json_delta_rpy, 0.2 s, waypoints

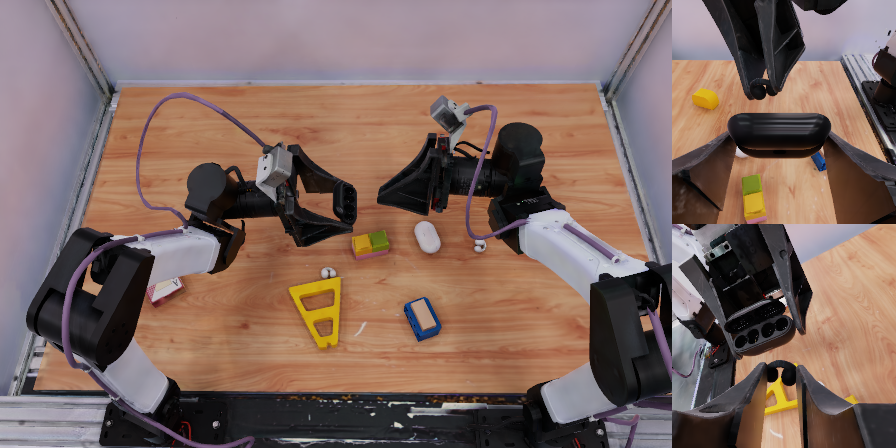R 304 -53 247, 11 99 -2, 90 -11 -43, 25. L 284 11 235, 0 -99 13, -100 0 1, 68. Camera -160 -5 943, 50 3 -86, 2 -100 -3

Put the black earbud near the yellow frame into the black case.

{"right": {"position": {"x": -30.7, "y": 22.1, "z": 31.2}, "rotation": {"roll": 1.4, "pitch": -24.3, "yaw": 9.3}, "grip": 0.00}, "left": {"position": {"x": 0.0, "y": 0.0, "z": -0.1}, "grip": 0.30}}
